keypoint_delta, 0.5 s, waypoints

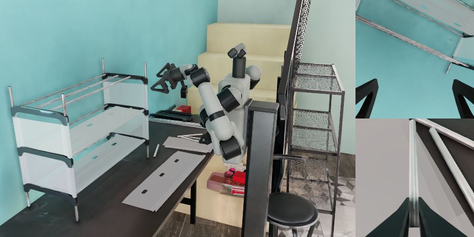R 147 921 2097, -65 58 49, 60 0 80, 10. L -91 379 1492, -85 37 37, -22 39 -89, 90. Camera 943, 0 34 94, 100 0 0

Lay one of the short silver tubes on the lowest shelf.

R482454478482497457460497447 L500500500501498504499502496
